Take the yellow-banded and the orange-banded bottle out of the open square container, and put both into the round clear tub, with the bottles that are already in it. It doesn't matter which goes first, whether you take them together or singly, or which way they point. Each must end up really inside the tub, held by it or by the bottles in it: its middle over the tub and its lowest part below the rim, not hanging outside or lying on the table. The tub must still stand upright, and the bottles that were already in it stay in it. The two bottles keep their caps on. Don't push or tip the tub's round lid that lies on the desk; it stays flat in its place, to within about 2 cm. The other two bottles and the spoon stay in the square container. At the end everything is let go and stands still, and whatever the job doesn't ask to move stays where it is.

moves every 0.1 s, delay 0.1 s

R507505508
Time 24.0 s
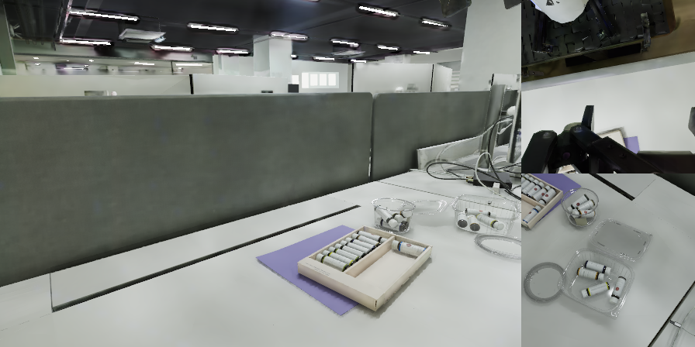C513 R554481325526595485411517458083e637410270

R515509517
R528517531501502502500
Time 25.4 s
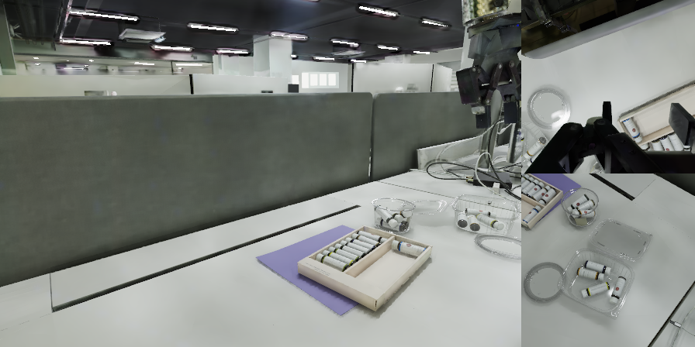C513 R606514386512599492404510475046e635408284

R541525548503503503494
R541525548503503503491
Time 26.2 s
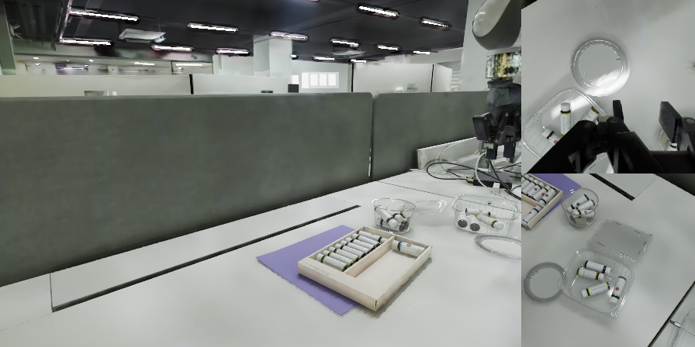C513 R638535424504600498401504486036e629414319

R539530547502502503500
R538533546
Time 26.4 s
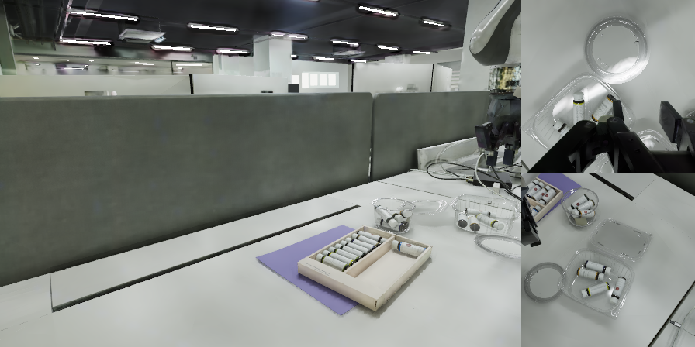C513 R648543435502600500401502488036e629421332

R536535546
R531538540
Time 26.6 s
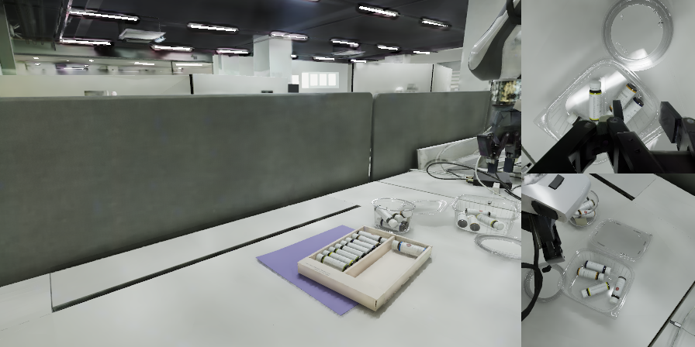C513 R656551445502600500401502488036e631429342

R527538535
R516533523
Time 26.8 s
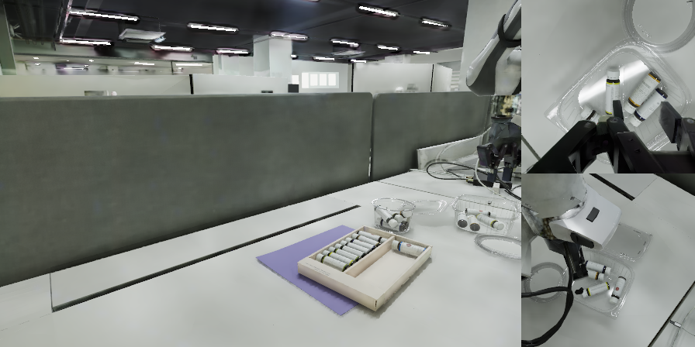C513 R662560452501600500401501488036e633437350

R508527514
R501512505
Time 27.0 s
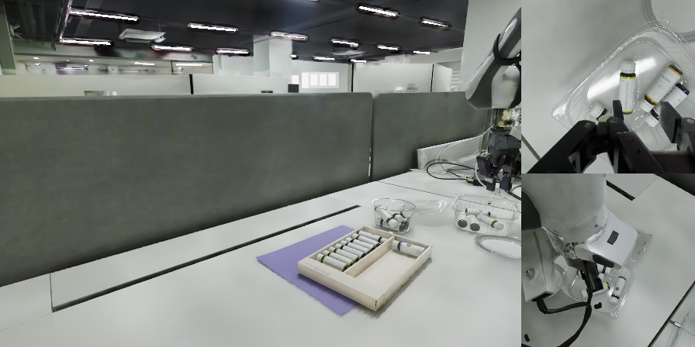C513 R664566455501600499401501488036e634442354

R500502503
R500497501
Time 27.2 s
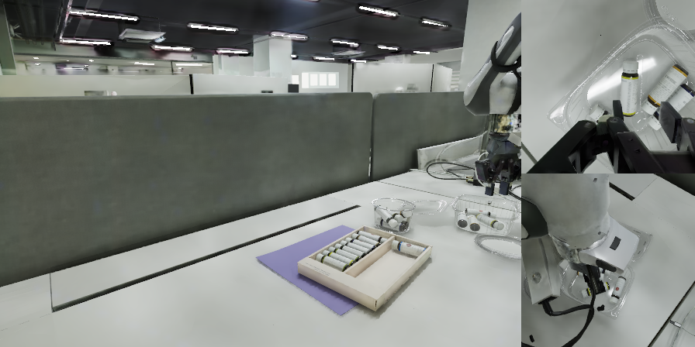C513 R664567455501600500401501488036e634443355

R499498500
hold
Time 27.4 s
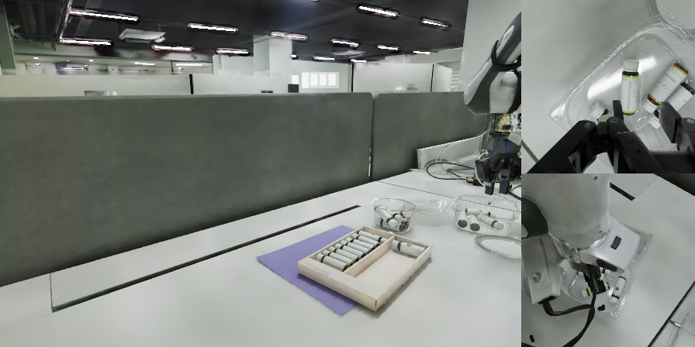C513 R664567455501600500401501488036e634443355

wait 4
R499509501
R499518502
R500532504500502500500
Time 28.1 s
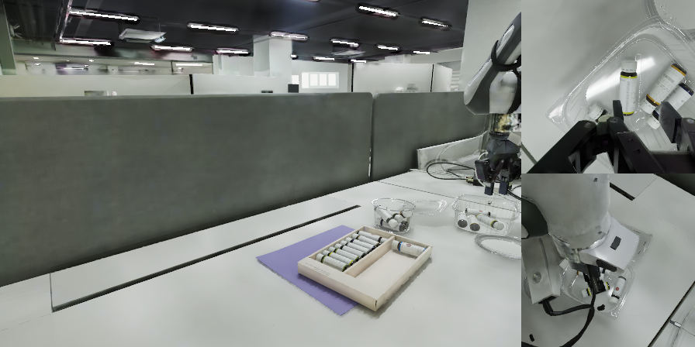C513 R663569455501600499401500488036e635445356

R500538506
R500535506
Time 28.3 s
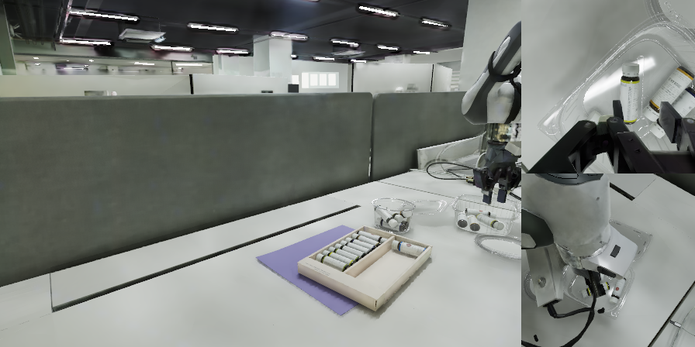C513 R663577456500600499401500490036e635449359

R500531505
R501521503
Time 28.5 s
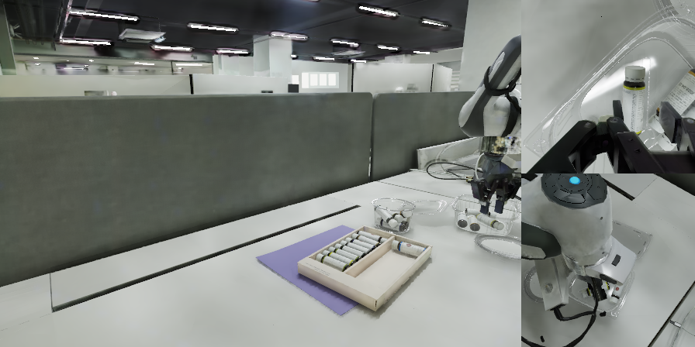C513 R663583456500600499401500490036e635453361

R501516502
R500510502
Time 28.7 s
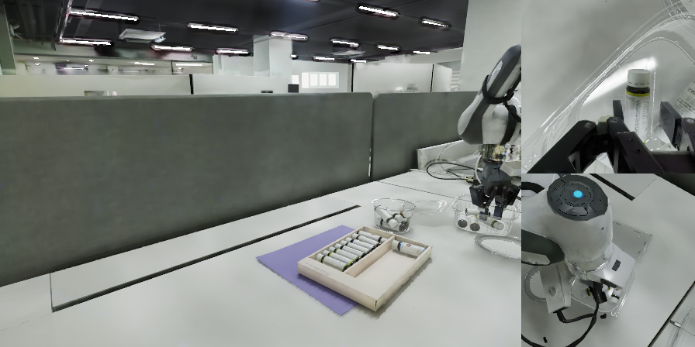C513 R663587456500600499401500490036e636456362

R500508502
R501506502501500499464
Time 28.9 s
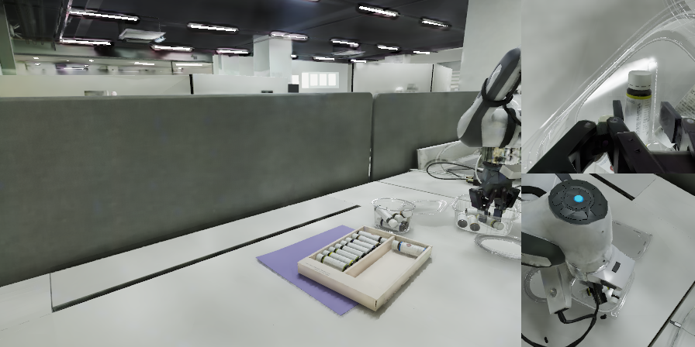C513 R663589456500600499401500490036e636457362

R501503502501500499464
R500501502500500500466
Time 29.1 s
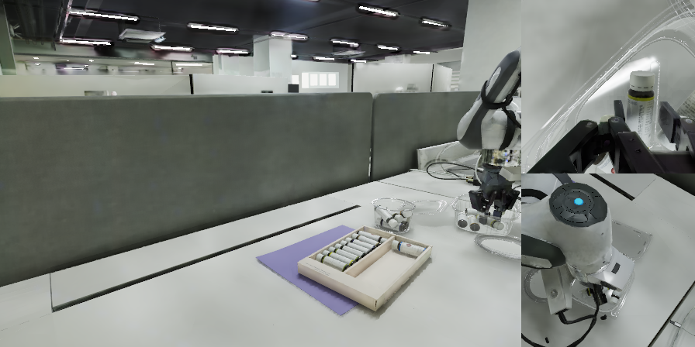C513 R663589456501600500401501490029e636457363

R500501501500500500476
R500501501500500500477
